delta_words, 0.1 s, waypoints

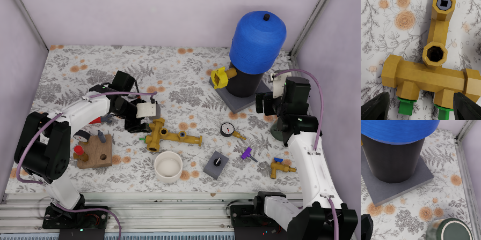R 340 714 505, 14 58 80, 97 -25 1, 93. L -79 856 469, 58 81 7, 4 5 -100, 58. Camera 956, 3 87 49, 100 -4 0

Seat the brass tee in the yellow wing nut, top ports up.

R right 0 L right 24 up 1 near 10 tipnear 2 cw 6 tipright 2 close 1
